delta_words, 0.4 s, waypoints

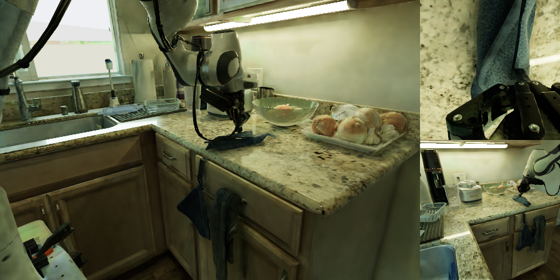R 101 264 868, 18 94 28, -51 -16 85, 0. Camera 322, -1 33 94, 100 3 0

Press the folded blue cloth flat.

R right 8 down 12 near 9 tipnear 1 close 1
